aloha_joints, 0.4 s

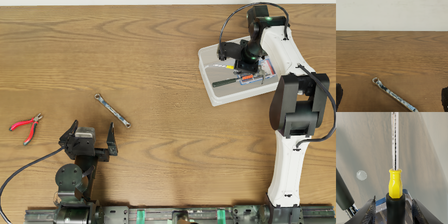R joints 3 137 116 -64 -8 -76, 480 -204 37, 5 15 -99, 98 -19 2, 36. L joints -2 2 0 -8 3 1, 243 238 156, 98 -7 -17, -7 -100 0, 94. Camera 23 40 904, 33 -1 -95, -1 -100 0
[-0.040, 0.028, 0.008, -0.140, 0.052, 0.010, 1.00, 0.056, 2.399, 2.028, -1.124, -0.147, -1.335, 0.38]

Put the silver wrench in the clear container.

[0.362, 0.224, 0.321, -0.473, 0.222, -0.108, 1.00, 0.073, 2.264, 2.029, -1.163, -0.138, -1.302, 0.38]
